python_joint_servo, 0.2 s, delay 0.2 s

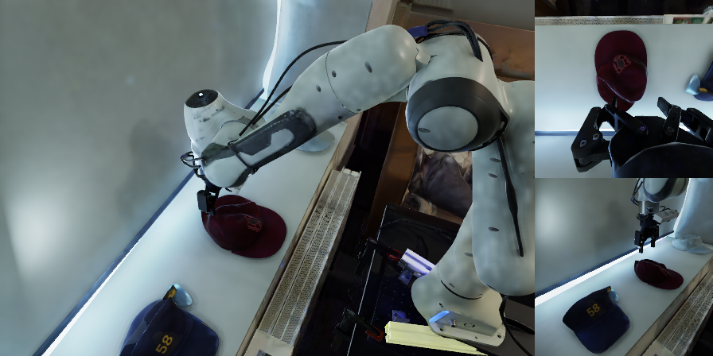R joints 1 23 1 -110 -1 132 5, 622 25 151, -2 -1 -100, 4 100 -1, 87. Camera 267 507 905, 27 -61 -75, -91 -41 0
arm.servo_j([0.016, 0.399, 0.025, -1.919, -0.015, 2.310, 0.081])
arm.gripper.move(0.087)

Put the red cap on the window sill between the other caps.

arm.servo_j([0.018, 0.088, 0.025, -2.119, -0.003, 2.204, 0.078])
